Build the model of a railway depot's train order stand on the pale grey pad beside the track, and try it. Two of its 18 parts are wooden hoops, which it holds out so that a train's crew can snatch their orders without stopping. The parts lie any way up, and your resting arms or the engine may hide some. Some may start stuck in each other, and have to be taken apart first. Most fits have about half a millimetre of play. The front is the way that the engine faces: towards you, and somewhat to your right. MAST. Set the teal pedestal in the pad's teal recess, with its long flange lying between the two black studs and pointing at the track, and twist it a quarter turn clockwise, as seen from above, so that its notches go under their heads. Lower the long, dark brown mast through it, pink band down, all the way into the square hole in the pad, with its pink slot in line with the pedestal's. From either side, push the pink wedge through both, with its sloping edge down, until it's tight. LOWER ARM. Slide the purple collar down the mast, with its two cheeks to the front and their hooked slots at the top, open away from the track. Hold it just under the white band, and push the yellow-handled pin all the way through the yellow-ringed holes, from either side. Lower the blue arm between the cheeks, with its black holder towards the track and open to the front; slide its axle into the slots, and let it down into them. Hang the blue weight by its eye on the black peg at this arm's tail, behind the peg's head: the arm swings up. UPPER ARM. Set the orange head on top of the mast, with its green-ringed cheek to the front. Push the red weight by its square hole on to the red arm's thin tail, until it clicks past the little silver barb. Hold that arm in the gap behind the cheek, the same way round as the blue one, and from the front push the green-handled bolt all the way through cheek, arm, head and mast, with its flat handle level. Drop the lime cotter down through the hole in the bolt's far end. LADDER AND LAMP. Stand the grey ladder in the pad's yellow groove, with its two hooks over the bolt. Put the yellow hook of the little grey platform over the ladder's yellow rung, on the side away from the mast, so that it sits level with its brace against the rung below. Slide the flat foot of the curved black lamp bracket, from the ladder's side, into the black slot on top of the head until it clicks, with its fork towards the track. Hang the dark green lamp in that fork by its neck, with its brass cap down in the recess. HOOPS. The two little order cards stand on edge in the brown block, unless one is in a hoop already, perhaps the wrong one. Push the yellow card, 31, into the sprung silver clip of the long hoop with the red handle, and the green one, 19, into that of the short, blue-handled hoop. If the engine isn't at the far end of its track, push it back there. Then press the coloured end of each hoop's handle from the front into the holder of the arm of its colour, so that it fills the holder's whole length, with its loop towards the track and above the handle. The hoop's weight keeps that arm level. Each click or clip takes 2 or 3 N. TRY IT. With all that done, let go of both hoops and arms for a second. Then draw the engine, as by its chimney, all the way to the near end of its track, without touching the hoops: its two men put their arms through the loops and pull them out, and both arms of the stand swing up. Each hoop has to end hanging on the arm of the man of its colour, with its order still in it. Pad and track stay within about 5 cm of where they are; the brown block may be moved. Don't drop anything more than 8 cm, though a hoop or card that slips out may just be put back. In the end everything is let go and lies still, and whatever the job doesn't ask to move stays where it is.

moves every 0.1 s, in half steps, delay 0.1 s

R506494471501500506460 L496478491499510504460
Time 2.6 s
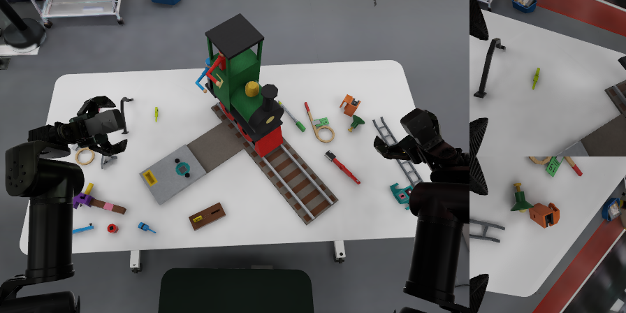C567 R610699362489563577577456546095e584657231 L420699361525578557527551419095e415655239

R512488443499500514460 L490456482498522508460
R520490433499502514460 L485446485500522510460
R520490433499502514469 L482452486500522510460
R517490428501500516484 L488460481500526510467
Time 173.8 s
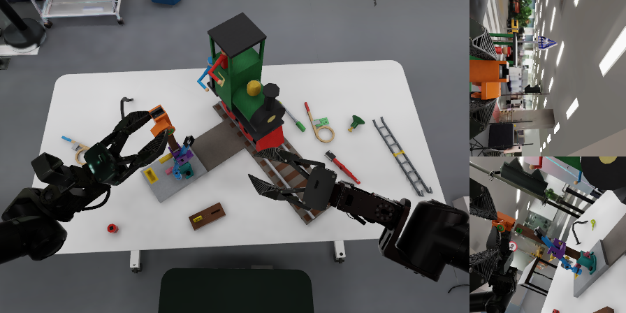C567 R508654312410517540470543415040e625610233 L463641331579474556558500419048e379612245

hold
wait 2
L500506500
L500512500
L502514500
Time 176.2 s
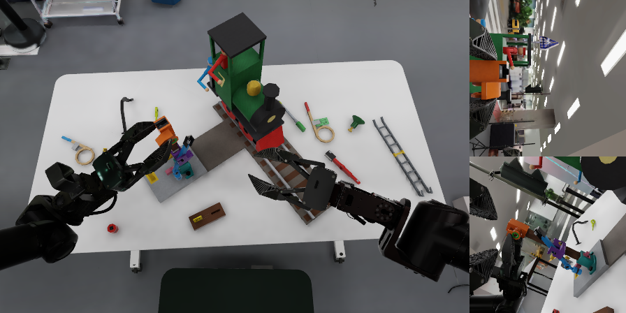C567 R508654312410517540470543415040e625610233 L463652331579474556558500419048e383619248

Le496504489
hold
hold
hold
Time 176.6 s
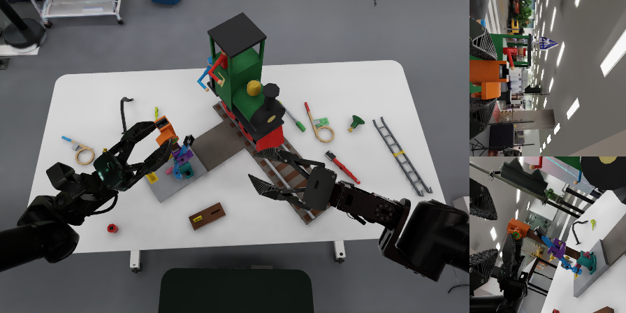C567 R508654312410517540470543415040e625610233 L463652331578473556558500419048e383620247

hold
R521492506490506490482 L500502500500500502514
R540482512480514479482 L500502500500500502514
R551468519481516476486 L498502502500500500512
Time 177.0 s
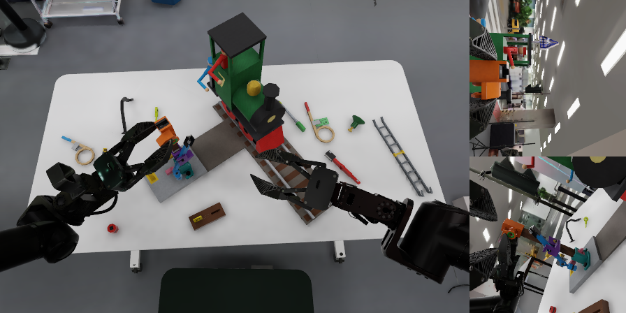C567 R510655312412524541469538413033e626607232 L464652331579474556558500419051e383620247

R549470518481514476494 L500498500500500500506
R551478519479514475500
R549478520479516475500
R550482523481516476500 L480506488
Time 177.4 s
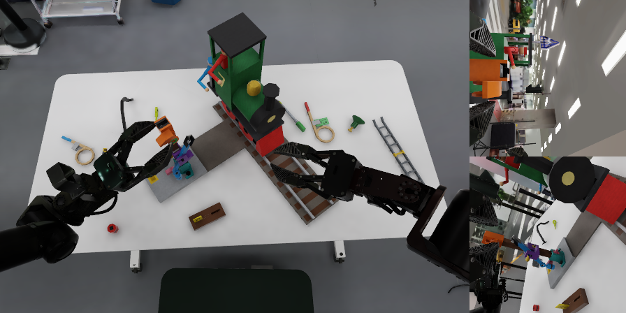C567 R521653315424547544465528410023e629597228 L464652331579474556558500419060e383620247

R549480522481514476500 L462512476
R547482522480514478500 L448528465498504510500
R538480522482512480500 L447536460496508520500e472482457
R525484517491508486500 L458526477499506516500e478486467
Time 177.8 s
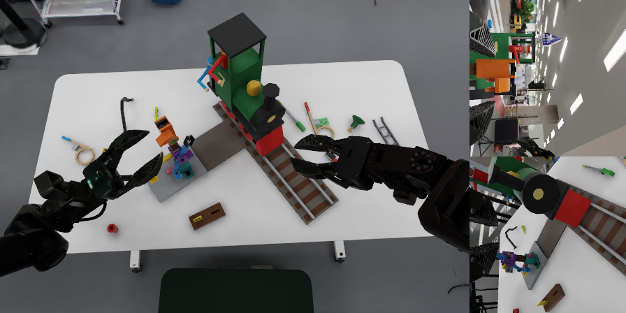C567 R532652318439567541460518410023e628594232 L457655325582478554555503417060e380619243

R527482520489510485500 L469520481500508520500
R541492519480514479500 L474530478498514528500
R543484527480514478500 L462530476497516532500
R541484527480514478500 L464532476497518534500
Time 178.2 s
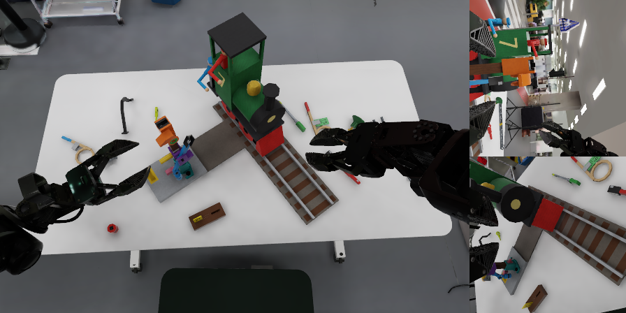C567 R540652320453580536454512412023e625595241 L450662320588493546547510412060e376614238

R542488525478514477500 L464532476499518535500
R542490525478514477500 L466530479499516533500
R542498523478514477500 L464532476497516532500
R544504523478514477500 L466530477497518534500
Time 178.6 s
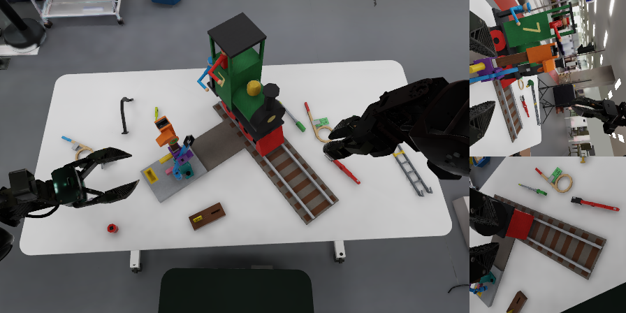C567 R550652324470592525446505416023e617593256 L444669314593516534532518407060e373607234

R549510522477516475500 L466530479499518535500
R555512521477518473500 L468526479499516533500
R556520524477516473500 L466530477499516533500
R556530524477516473500 L466528477499518533500
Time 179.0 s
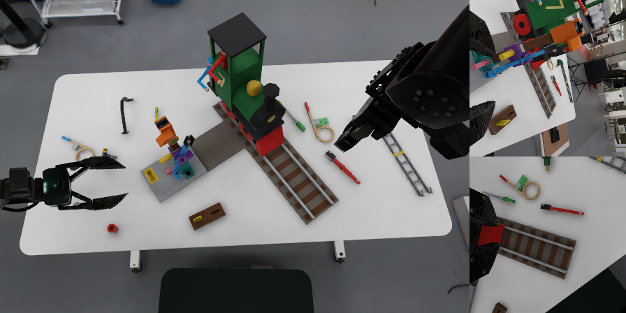C567 R560656327488599509438500422023e608581266 L437677309589539522515521403060e371603231

R551546519479514475500 L469526481500516529500
R546556516480512478500 L475522485499514526500
R536552512483510482500e441488537 L481518484498512522500
R527558508489508485500e449494530 L482514488500510518500
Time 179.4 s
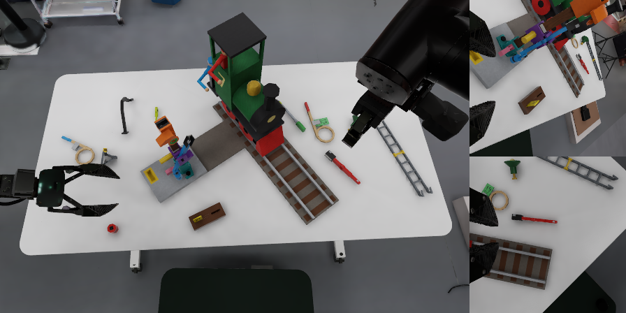C567 R569665330503600494430498428023e596577275 L431683304581557511499521402060e370600229

R527560510491506486500 L479518485500510518500
R525570507490506488500 L479520483500512520500
R516550501493504493500 L487510491499508514500
R512550500493504494500 L487510491499508514500
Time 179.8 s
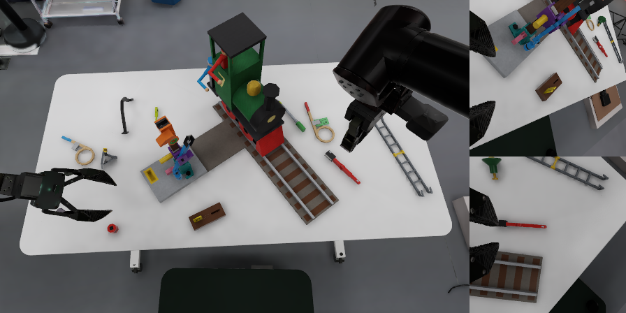C567 R573677331510599487427499432023e587579281 L427687301574567505489519402060e370599228

R513560507493504493500e457518520 L482518486500510518500
R518576502492504490500e448530524 L479520485500512520500
R518548502496502491500 L487510491499508514500
R514548501495502493500 L487512491499508514500
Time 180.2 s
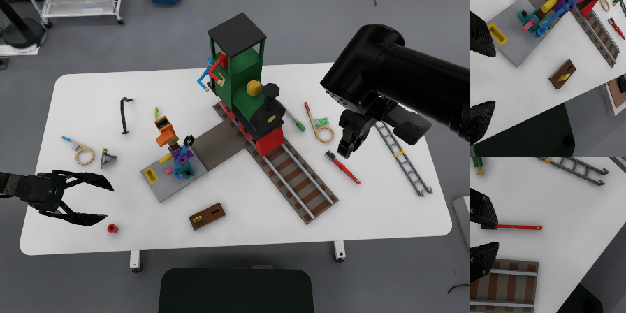C567 R575689332514597483425499434023e579584284 L423690298565576500480517403060e370598228

R513560505495504495500 L482518486498510518500
R516576501491504492500 L479520485499512522500
R513550499495502493500 L487510491501508513500
R509550494 L484514489501510516500
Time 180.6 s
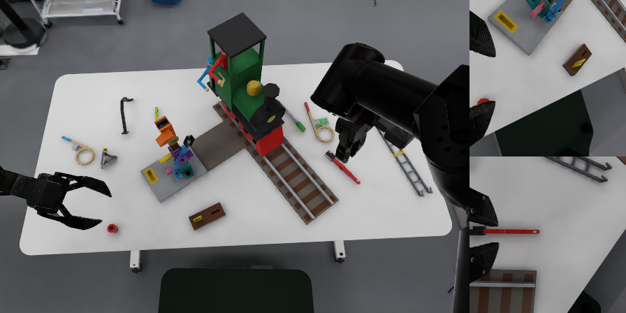C567 R578700333517596478423499436023e572593286 L420694296555583495472513405060e369598228

R512556492498502498500 L473524480499512526500
R510550490 L484516487498510520500
R506524493 L482518486498512518500
R502504500 L475526483499514524500
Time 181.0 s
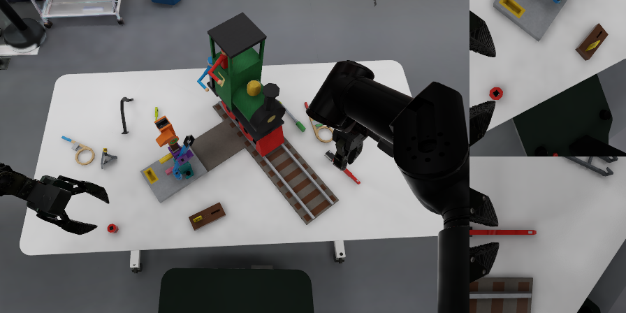C567 R579709331518596477423499436023e569600286 L415698292542590490464507407060e369597227

L485522485500512520500
L496520489500506510500
L500522492499504506500
L502522492
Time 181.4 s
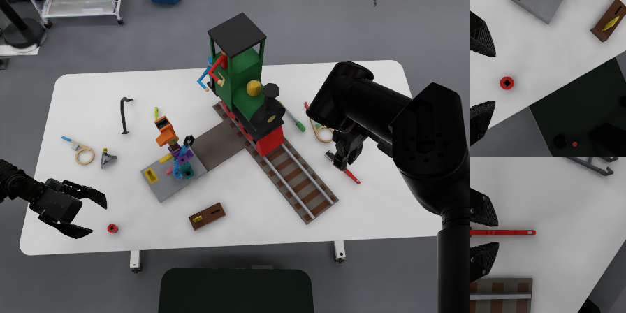C567 R580709331518596477423500436023e569601286 L412702290531594488458502409060e370597228

L503520495499502504500
L501518496
L503516495500502502500
L501516494500502502500
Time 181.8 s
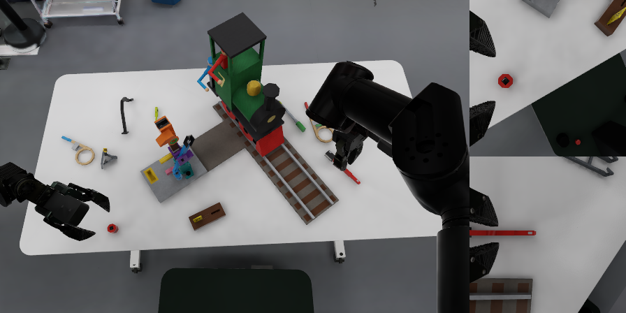C567 R580709331519596477423500436023e569601286 L413706289528595487456501410060e370598230

L499516494499502504500
L499510496
L502504498
hold
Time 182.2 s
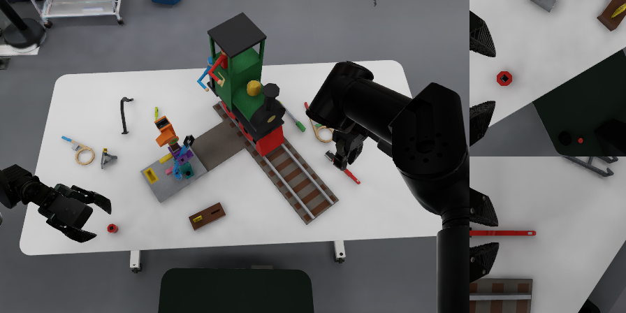C567 R580709331519596477423500436023e569601286 L413708288527595487456500410060e370598230

hold
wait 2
R504512499 L504512499502500502478
R507522497500500502500 L507522497504500503478
R506526493 L507522493504502503482
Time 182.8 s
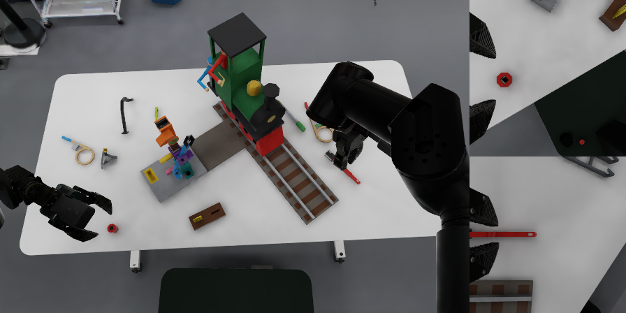C567 R580710332518596478423500436023e569601286 L413709289526596488456500410051e370599231

R507522493 L506518493501500504493
R505514497 L505512497
R503514496 L505510497
R503514495 L502512498
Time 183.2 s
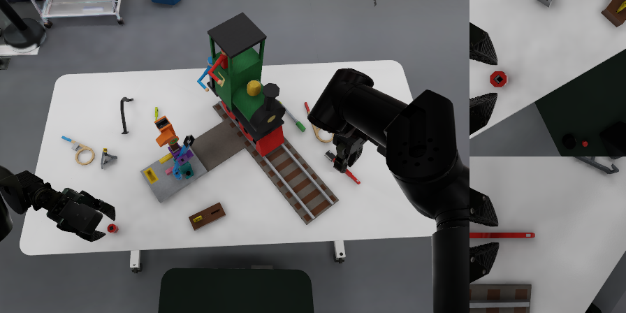C567 R581714331518596477423499436023e569604286 L414713288524596489456500410039e371599231

R504516493 L500514498
R503516495 L500514498
R503512496 L500510498
R500506498 L500504500
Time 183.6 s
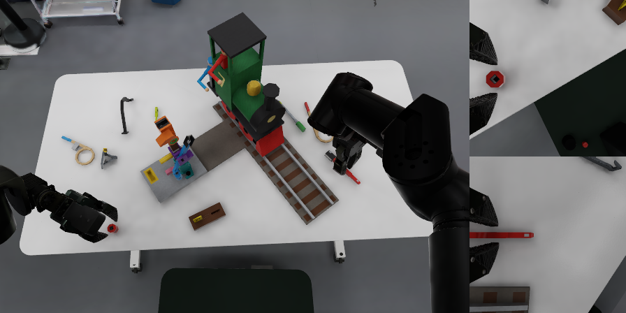C567 R581716330518596477423499436023e568606285 L415715287524596489456500410039e371600232

hold
hold
hold
R502500498500498500477 L498500500500500500461
R502500498500498500477 L498500500500500500461
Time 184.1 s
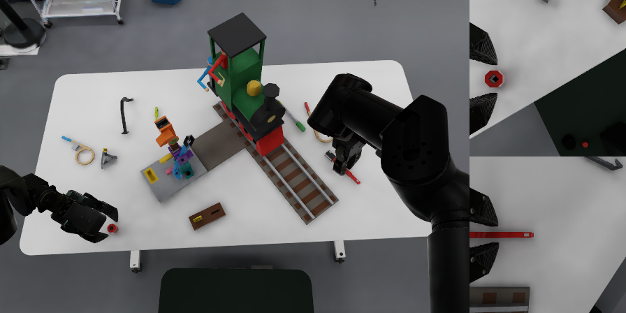C567 R581717330518596477423499436020e568606285 L415715287524596489456500410035e371600233

R502500498500500502484 L498500500500500500471
R500500500500502500492 L500500500500500500479
R502500500500500500492 L500500500500500500479
R500500500500500500492 L500500500500500500479
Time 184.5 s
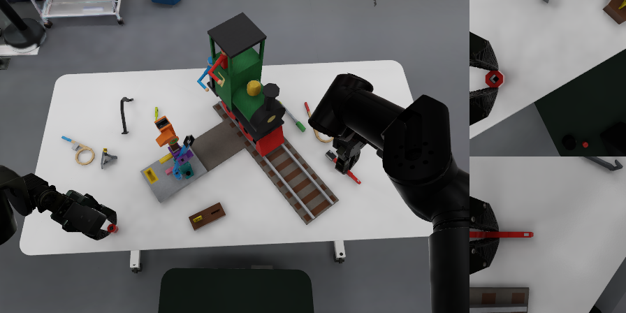C567 R582717330518596477423499436008e568606285 L415715287524596489456500410023e371600233

hold
hold
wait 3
R496470497500502502492 L502470500
R495438497497504504492 L505438503502502500490
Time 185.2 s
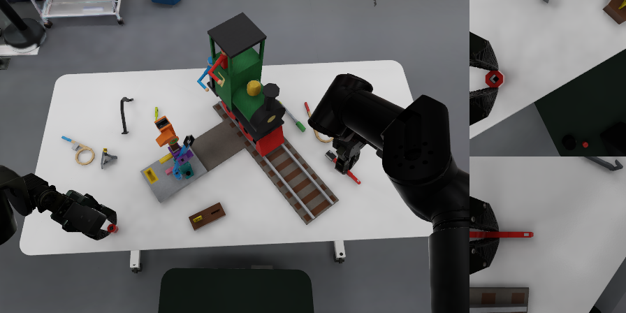C567 R581716330518596477423499436008e569605285 L415715287524596488455500410023e371600232

R484442501498512510492 L532442523511510496490
R476464497497520514492 L556466536516520493490
R478482489497522516492 L559480531514522493490
R479486492497522514492 L563482531516520493490
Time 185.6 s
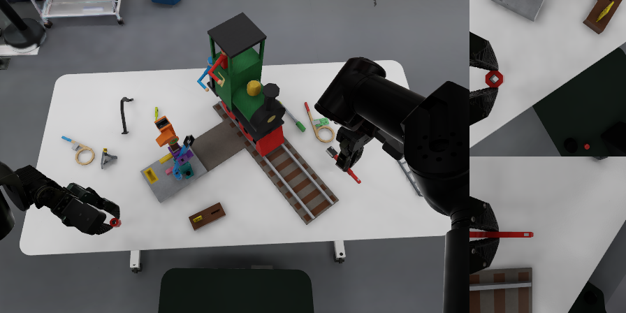C567 R578707328509596473418492444008e572600286 L421706291525596492448507415023e370598231

R478488489497522516492 L567484530516520491490
R475490491497520516492 L570484527516522491490
R478492489495522513492 L569484522514520491490
R478492489495522513492 L574482519514520491490
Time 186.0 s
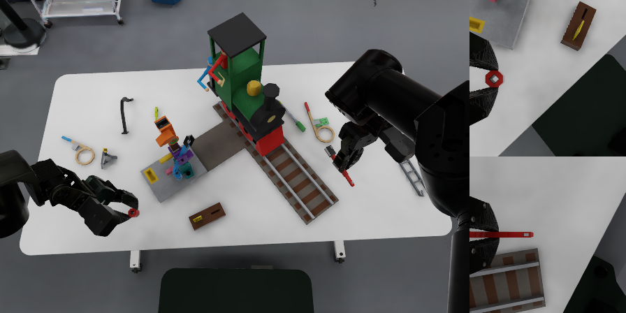C567 R574705326495595470411482457008e574599285 L434704296530595499438519424023e372599236

R476492489495522515492 L576480520514522491490
R476492489495522515492 L576480516515522489490
R480492490495522513492 L575478513515520489490
R476492489497522516492 L574478509515520489490
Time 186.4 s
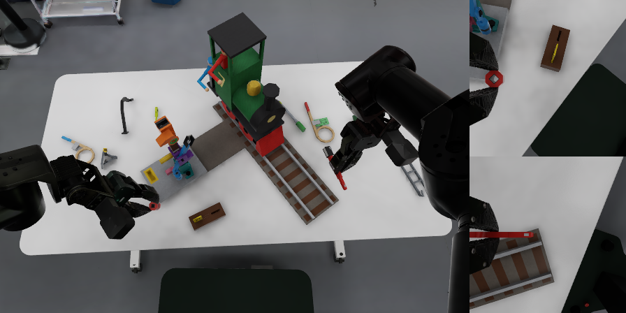C567 R569703324481593469408472472008e575600285 L448700300536593504430530436023e374599241

R485496493498514510492 L550484506510514492490
R487494493498514510492e506494499 L549484502508512491490
R479492492496516511492e509494498 L561478502510514490490
R489490492496518509492 L577474502513520488490
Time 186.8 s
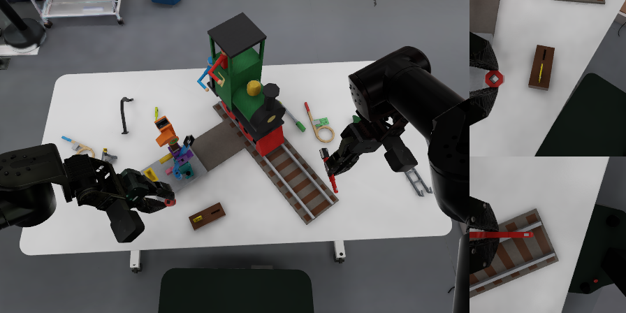C567 R564702322469590470409463484008e578600284 L459697302543590507426540446023e375600244

R491494494498514508492 L553482501510514492490
R485494493498516512492 L550480496510512490490
R480492490495518513492 L560474496511514488490
R480492490495520513492 L573470495511518486490
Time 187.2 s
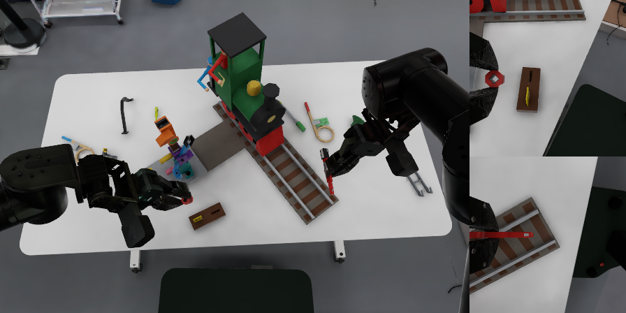C567 R562700321460587472410457495008e581601283 L470693302550586510424549457023e377600248

R487496493498514510492 L552478496508512489490
R485494493498514512492 L549478492508512489490
R480492490495518513492e524492491 L559470490511514488490
R478492489495520513492e531492488 L572464488513516486490
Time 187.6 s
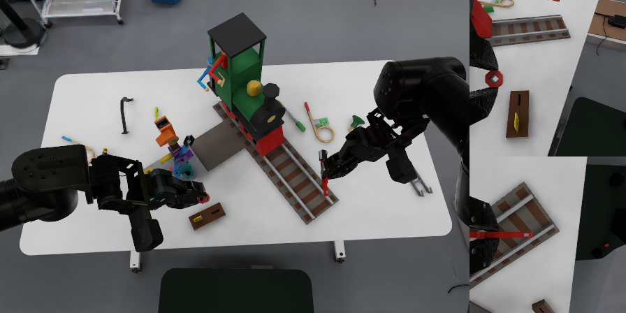C567 R557698319449582475414449507008e586601281 L481688302558581511425558467023e379601251

R500498490497512504492 L549474492508512489490
R493494493496514507492 L547474491508510489490
R481490492495518513492 L555466489511512486490
R480492488495520515492 L567458483513516484490
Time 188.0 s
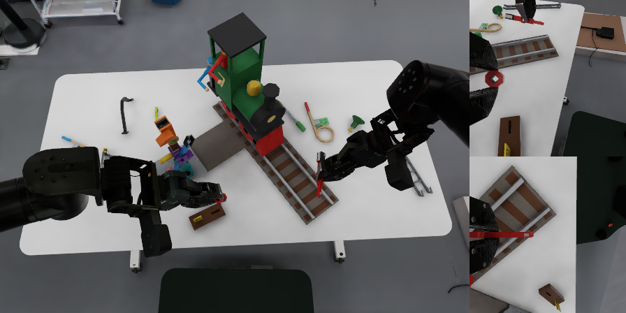C567 R555697318441578479419444518008e592601278 L492682300565575511428566478023e381601253

R490496490498514510492 L546472487508510489490
R487494491498514510492e530490482 L544470487508510489490
R479490492498518512492e533488478 L552462486511512486490
R485494485494520511492 L563452480512514482490
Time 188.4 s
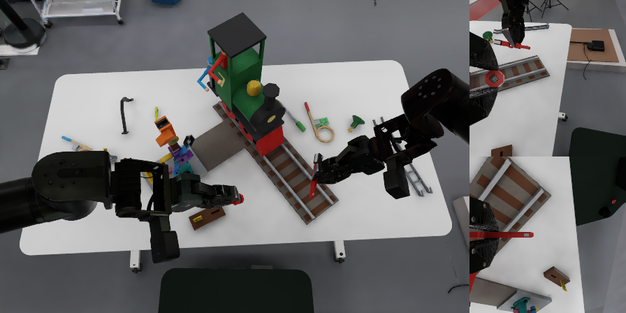C567 R551695316432572486427437528008e599601274 L502675298572568511433573489023e382602256

R492496488496514509492 L544468485509510487490
R484494487495518513492 L518486493503504496490
R473488484494526519492 L504496499
R472488476492532521492
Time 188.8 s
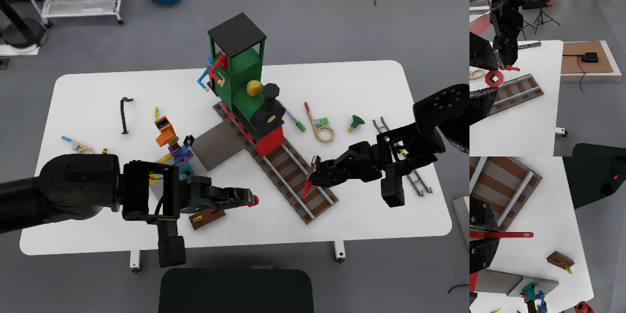C567 R547693315425565494438432539008e606600268 L509670296577563510437577496023e384602258

R472488476492532521492
R468486475491532523492
R468486475491532523492
R466486475491532523492
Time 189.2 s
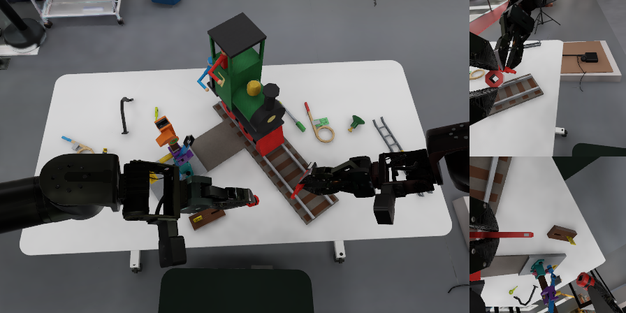C567 R541690312416553509459427555008e616600257 L509670296577563510437577496023e384602258

R468486475491532523492
R466486475491532523492
R468488475491532523492
R466486475491530523492
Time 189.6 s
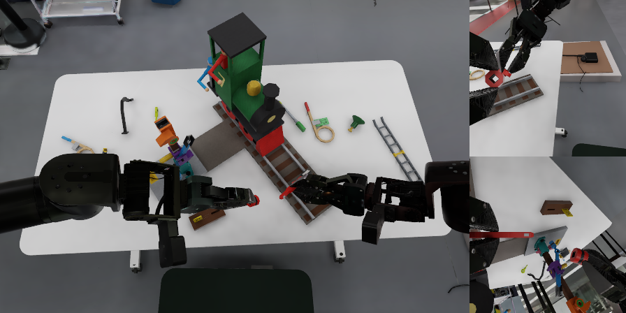C567 R534687309413541528485425565008e622601247 L509670296577563510437578496023e384602258

R466488475489530522492
R466488475492530521492e514516462
R468490475492528519492e511516468
R477490481493520515492
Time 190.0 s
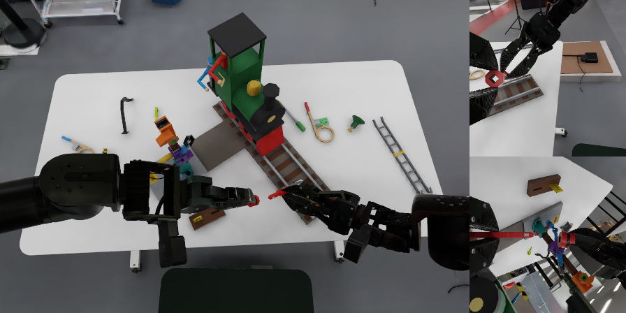C567 R528684306416530545511428568008e625603240 L509670296577563510437578496023e384602258

R480490486496510509492
R485490493499506504492
R485490493499504504492
R487488493
